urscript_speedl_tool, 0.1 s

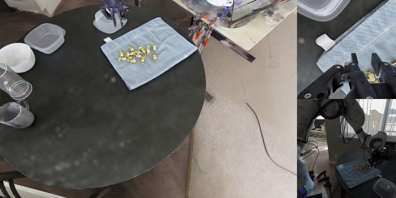R -151 578 715, 3 100 0, 100 -3 -7, 30. Camera 695, 0 89 45, 100 0 0

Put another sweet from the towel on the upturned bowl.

speedl(in_tool([-0.109, 0.049, 0.030, 0.00, 0.00, -0.27]), a=5)
rq_move(171)
